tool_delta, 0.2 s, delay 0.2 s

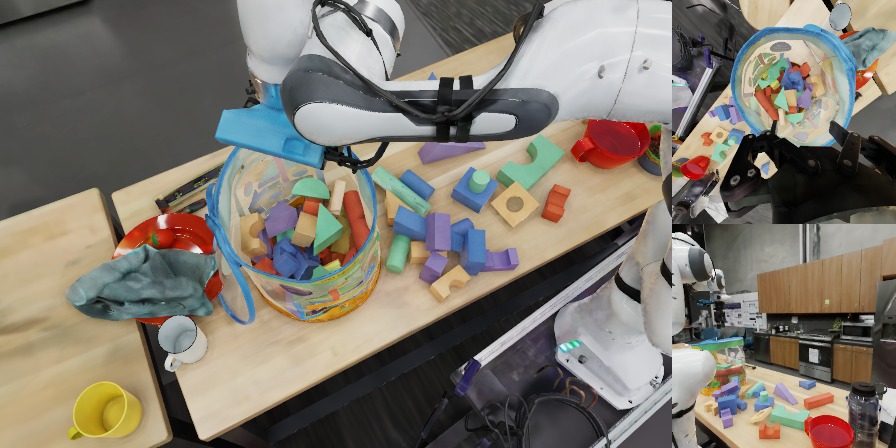R -63 667 451, 0 100 -1, -95 0 31, 88. Camera 1030, 0 89 45, 100 0 0

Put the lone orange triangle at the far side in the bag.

done
